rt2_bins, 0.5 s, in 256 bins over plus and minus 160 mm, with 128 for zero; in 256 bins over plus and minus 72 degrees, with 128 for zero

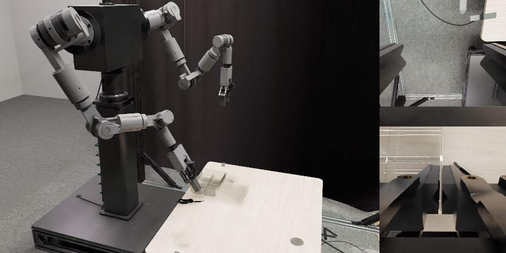R 389 -71 52, 54 0 -84, 0 -100 1, 2. L 367 462 296, -1 -1 -100, 0 -100 1, 74. Camera 849 -1408 860, -33 88 -34, 94 35 0

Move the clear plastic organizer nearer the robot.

0 128 130 118 128 128 128 255 128 128 128 128 128 128 0
